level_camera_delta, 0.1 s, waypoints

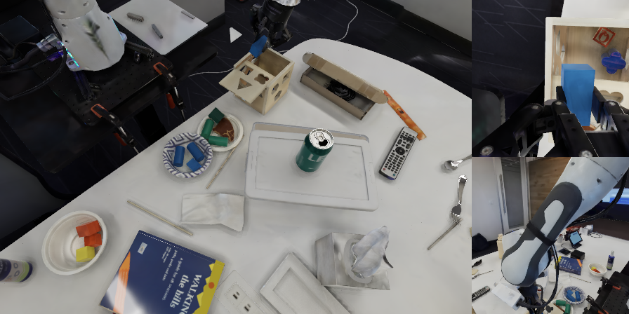R 79 516 632, -22 96 16, 75 27 -61, 30. Camera 728, 1 89 45, 100 -1 0

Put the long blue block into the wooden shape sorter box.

R520520526502502500470
